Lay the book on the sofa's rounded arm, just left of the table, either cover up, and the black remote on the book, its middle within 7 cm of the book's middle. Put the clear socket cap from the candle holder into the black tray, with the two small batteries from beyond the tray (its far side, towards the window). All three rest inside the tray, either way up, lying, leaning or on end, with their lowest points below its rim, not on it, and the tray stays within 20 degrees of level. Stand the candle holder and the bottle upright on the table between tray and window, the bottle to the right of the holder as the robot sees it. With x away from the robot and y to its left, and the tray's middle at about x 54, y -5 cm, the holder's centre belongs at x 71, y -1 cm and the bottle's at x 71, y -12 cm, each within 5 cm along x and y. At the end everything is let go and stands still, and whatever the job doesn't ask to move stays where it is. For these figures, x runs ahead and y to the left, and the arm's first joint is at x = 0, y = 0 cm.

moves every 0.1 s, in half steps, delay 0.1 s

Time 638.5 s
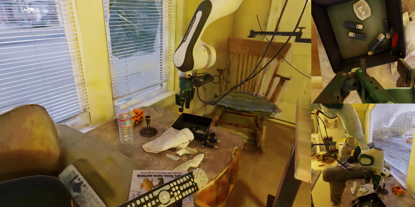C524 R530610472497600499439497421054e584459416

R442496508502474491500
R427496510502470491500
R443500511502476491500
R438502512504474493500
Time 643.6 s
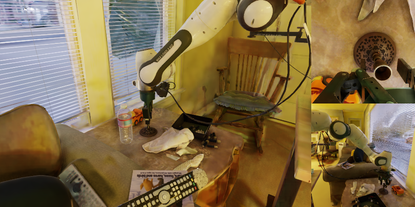C524 R489624469502600500486500401054e577498418

R498500506
R498502506500498503460
R497502503500498503460
R496502502500498503460
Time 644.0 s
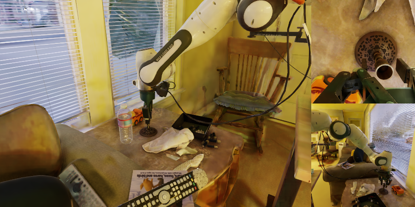C524 R489624470501600500485500401037e577498418

R496502499500498503460
R496500499500498503468
R497502500500498503475
R497500500500498503475
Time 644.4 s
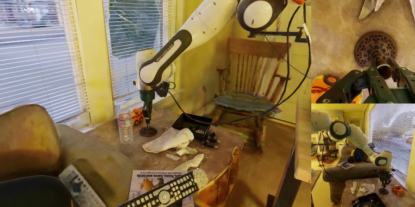C524 R489624470501600500485500401026e577498419

R500500500499498501475
hold
hold
hold
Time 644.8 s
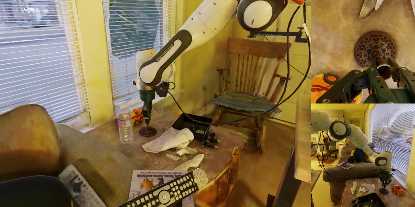C524 R488624470500600500486500401026e577498419

hold
R503482500
R504464501
R507444504
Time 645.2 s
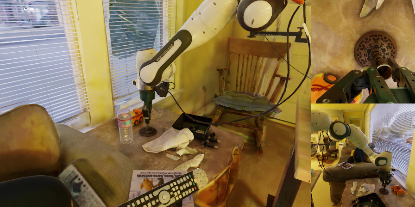C524 R488624471500600500487500401026e577497419

R510424506
R511430502
R513442498
R514460493
